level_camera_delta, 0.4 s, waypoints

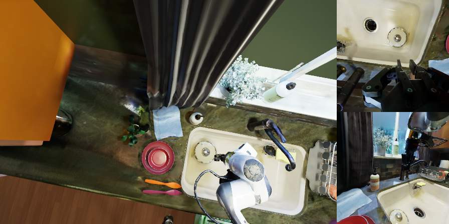R 275 1042 -58, -1 100 8, -100 -2 4, 28. Camera 1249, 0 99 15, 100 0 0

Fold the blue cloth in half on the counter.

R353551597521480499501
